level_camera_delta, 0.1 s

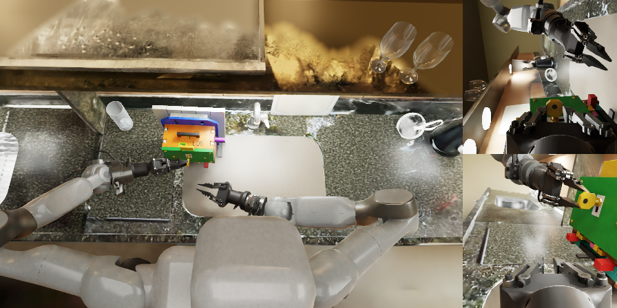R -102 1137 270, -91 26 32, 28 -17 94, 18. L -147 1038 332, 97 15 21, -15 99 0, 27. Camera 1217, 1 94 33, 100 -1 0

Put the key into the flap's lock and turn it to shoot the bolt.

R500500500500500500501 L501495501502500518487
